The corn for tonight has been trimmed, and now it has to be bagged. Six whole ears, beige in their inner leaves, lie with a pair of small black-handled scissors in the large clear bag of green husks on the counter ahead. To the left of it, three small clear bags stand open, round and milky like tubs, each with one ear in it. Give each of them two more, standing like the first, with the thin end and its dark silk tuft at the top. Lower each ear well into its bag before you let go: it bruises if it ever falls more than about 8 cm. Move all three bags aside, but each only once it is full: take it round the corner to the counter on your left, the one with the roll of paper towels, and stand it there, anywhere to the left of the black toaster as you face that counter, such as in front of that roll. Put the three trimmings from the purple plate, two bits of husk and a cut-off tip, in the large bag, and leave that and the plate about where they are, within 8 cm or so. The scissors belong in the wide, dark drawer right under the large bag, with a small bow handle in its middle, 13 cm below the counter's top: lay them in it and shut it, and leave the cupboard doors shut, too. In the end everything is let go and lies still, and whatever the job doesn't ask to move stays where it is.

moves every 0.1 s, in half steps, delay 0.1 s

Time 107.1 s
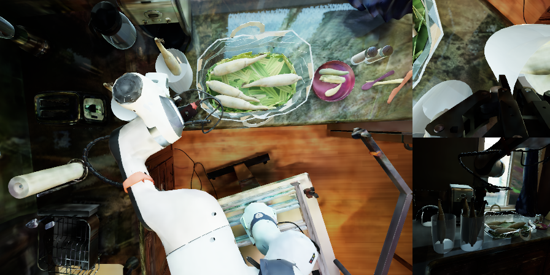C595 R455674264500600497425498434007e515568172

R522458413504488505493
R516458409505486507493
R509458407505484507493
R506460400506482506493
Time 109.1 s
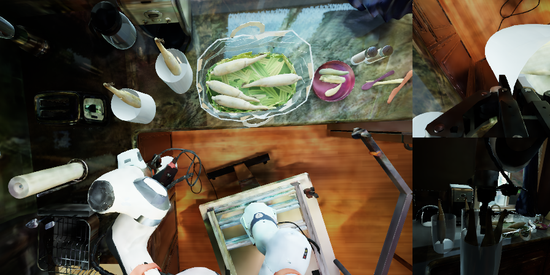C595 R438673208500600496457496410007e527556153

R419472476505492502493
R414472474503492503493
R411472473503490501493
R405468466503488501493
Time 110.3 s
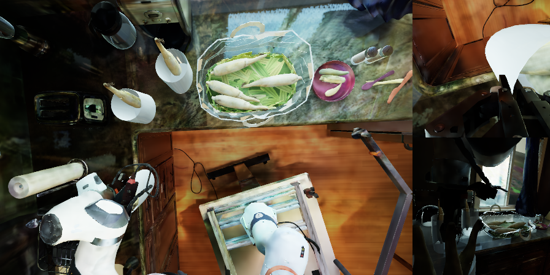C595 R406674190499600498477497403007e510564152

R423466477502492499493
R422466477502492499493
R419466476502490499493
R410466469502488499493
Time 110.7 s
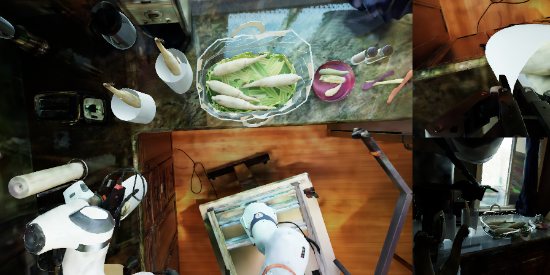C595 R396674184499600497483497402007e504567153

R420466474502490499493
R417468470502490499493
R414470469502488499493
R407468468502486499493
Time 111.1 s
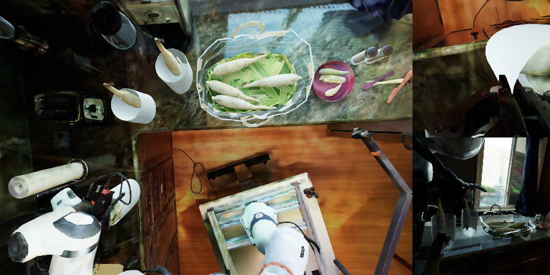C595 R386674178499600497489497401007e498573153

R420468474502488499493
R423484477502488499493
R430496483502490499493
R438504486502490499493
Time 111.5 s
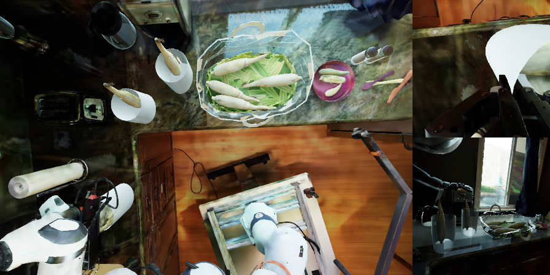C595 R375675171500600497495497400007e489581152

R446500492502492499493
R461500499
R474496503
R481492507
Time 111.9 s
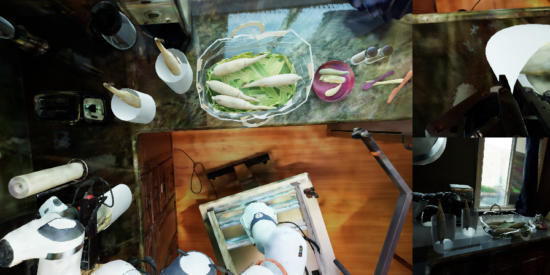C595 R369681169501600497498497400007e484588152

R486486509
R488486507
R489492506
R489498506
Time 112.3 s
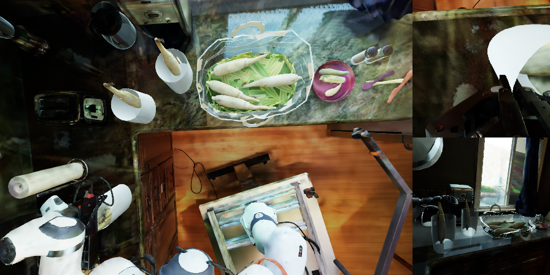C595 R368683169501600497499497400006e483590152

R489504506
R489504506
R489504506
R489504506
R489504506
R489504506
R491504505
R495504504
R499504503
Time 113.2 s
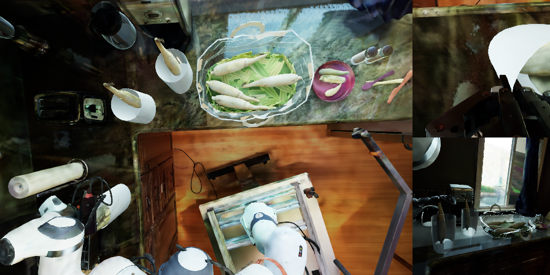C595 R367683169500600498499498400006e482591152

R501504502
R502504499
R502504499
R504504499
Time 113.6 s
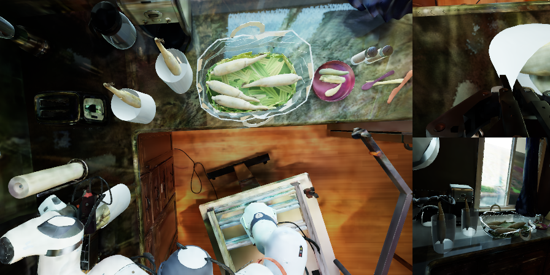C595 R366683170500600498499498400005e482592152

R504504499
R504504499500500500525
R504504499500500500525
R504504499500500500523
R503498503501500502513
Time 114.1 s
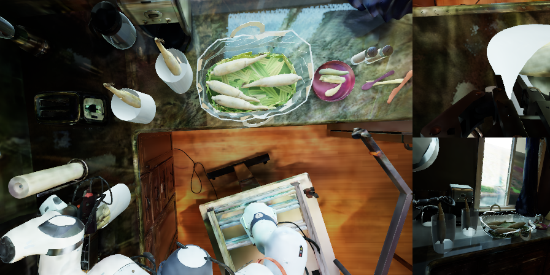C595 R366684169501600497499497400022e482592152

R501492502
R501488502
R502490499
R506490498
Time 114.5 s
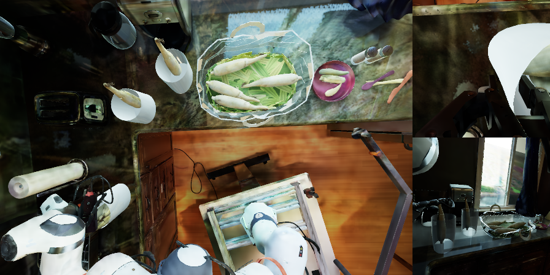C595 R366685170500600498499498400030e481592153

R506492498
R508494499
R508498499
R508500499
